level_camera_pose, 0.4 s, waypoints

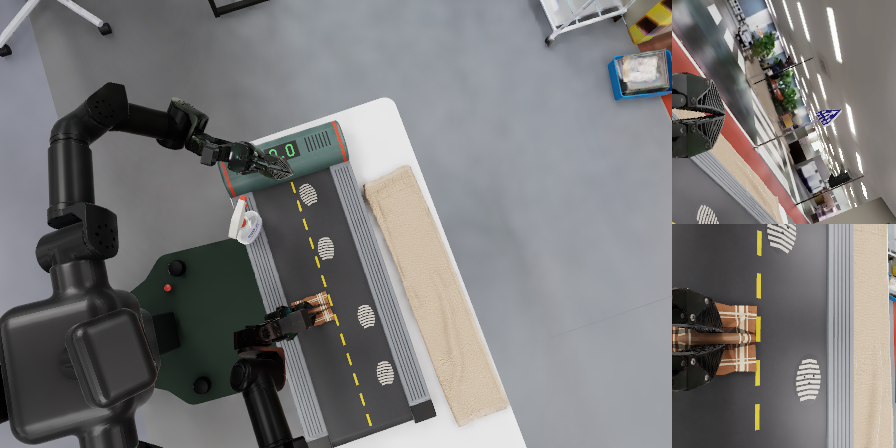R -60 1393 -79, 54 82 20, 33 1 -94, 12. L -116 1265 301, 95 -4 -32, -27 39 -88, 0. Camera 1477, 1 99 12, 100 -1 0
R485848230554582520533501406012 L471816325595496468473539412000

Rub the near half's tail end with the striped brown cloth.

R480848246554582520534501406000 L471816325595496468472539412000
